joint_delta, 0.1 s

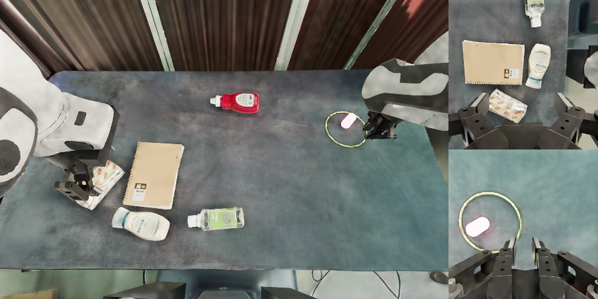R joints -11 15 -6 -124 3 139 25, 538 -418 129, 0 0 -100, -100 -1 0, 22. L joints 0 -40 0 -154 -1 112 45, 326 248 296, -2 -1 -100, -100 0 2, 85. Camera 168 -5 749, 43 2 -90, 4 -100 0

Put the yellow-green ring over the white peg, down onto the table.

R501505500507500499506499
